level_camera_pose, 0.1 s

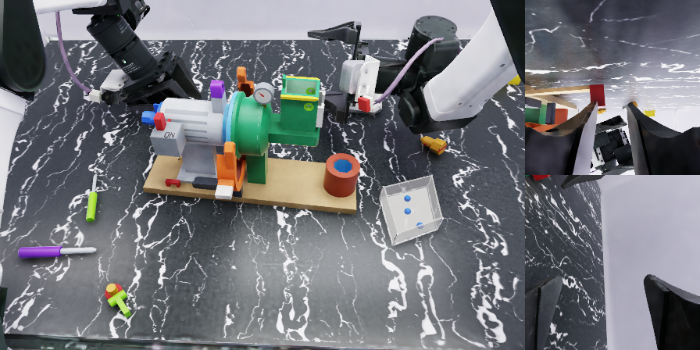R 77 376 595, -98 -1 20, 8 -94 34, 90. L -144 446 588, 45 89 -5, 12 -1 99, 33. Camera 483, -1 74 67, 100 2 0
R519594399402499520508406534090 L464612397545589495512499599033

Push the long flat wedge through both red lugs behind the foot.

L464613394543590493513501599034
